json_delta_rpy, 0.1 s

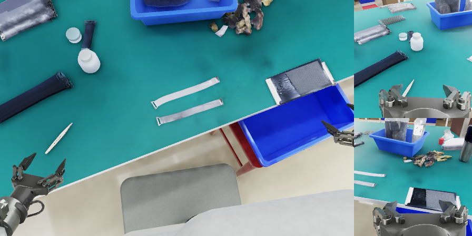R 300 -453 186, 75 31 -58, 40 -92 3, 89. L 301 347 165, 73 -27 -62, -34 -94 0, 86. Camera 121 21 1040, 26 -4 -96, -15 -99 0

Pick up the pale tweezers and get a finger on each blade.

{"left": {"position": {"x": 4.4, "y": 7.2, "z": -8.9}, "rotation": {"roll": 1.1, "pitch": 1.4, "yaw": -3.0}, "grip": 0.77}}
